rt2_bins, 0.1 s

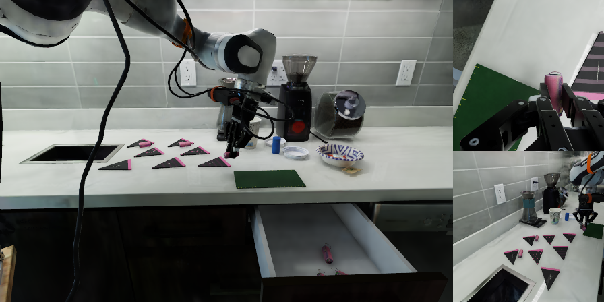R 669 128 64, -28 6 -96, 15 99 1, 19. Camera 261 -426 351, 53 76 -38, 82 -58 0

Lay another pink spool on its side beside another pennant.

0 127 140 128 127 128 122 255
